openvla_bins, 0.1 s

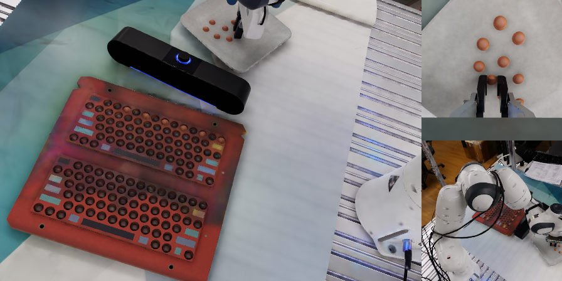R 65 -263 980, -18 47 86, -9 -88 46, 14. Camera 733, 18 -47 -87

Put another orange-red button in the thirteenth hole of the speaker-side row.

126 125 116 127 132 136 31
